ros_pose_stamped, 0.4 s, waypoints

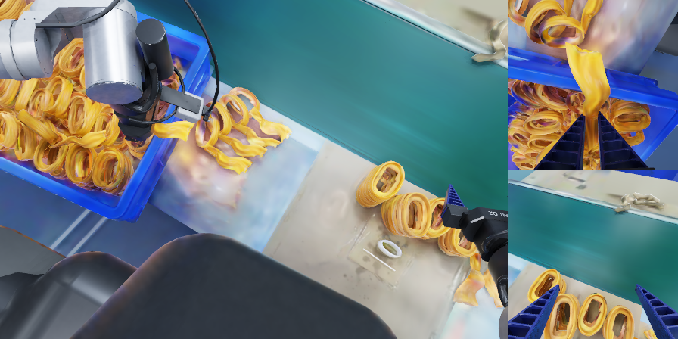R 432 -311 213, 76 23 -60, 30 -95 1, 103. L 294 301 175, -2 6 -100, -96 -30 0, 18. Camera 143 -3 870, 22 11 -97, 44 -90 0
right_pose: {position: {x: 0.4322, y: -0.3108, z: 0.2131}, orientation: {x: -0.884, y: -0.139, z: -0.441, w: 0.062}}
right_gripper: {position: 0.1034}
left_pose: {position: {x: 0.2936, y: 0.3006, z: 0.1751}, orientation: {x: -0.805, y: 0.593, z: 0.024, w: 0.020}}
left_gripper: {position: 0.0178}

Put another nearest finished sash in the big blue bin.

left_pose: {position: {x: 0.2958, y: 0.3502, z: 0.1760}, orientation: {x: -0.844, y: 0.535, z: 0.027, w: 0.017}}
left_gripper: {position: 0.0000}
